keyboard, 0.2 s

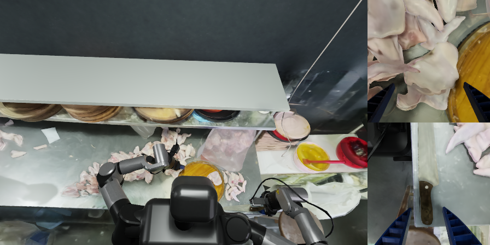R 461 1204 224, -18 98 1, 1 -1 100, 45. L -26 1223 465, 25 95 19, 92 -17 -35, 101. Camera 1280, 2 84 55, 100 -2 0

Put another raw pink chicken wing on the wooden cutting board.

L> d2 f5 w1
